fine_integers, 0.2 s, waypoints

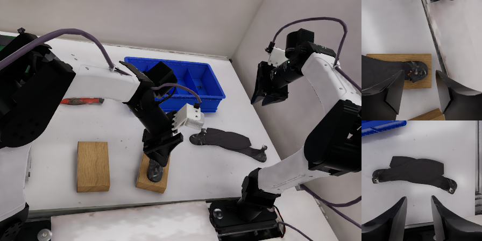R 270 -380 205, 47 -8 -88, -16 -99 0, 36. L 133 -65 124, -34 -66 -67, -93 32 17, 46. Camera -267 192 715, 61 -39 -69, -25 -92 30
27019,-37962,20484,29963,-2487,7641,3560,13315,-6499,12425,14329,-18554,4375,4587

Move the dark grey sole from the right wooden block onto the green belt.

27022,-37963,20493,29961,-2487,7644,3604,13509,-6571,10579,14334,-18588,4449,4612
